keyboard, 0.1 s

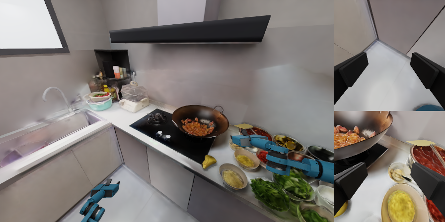R 475 521 562, 9 56 82, 99 -11 -4, 72. L -404 920 474, 1 67 74, 100 -3 1, 72. Base. Camera 701, 0 50 87, 100 -1 0

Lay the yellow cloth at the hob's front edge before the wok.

R> a3 r2 s2 e1
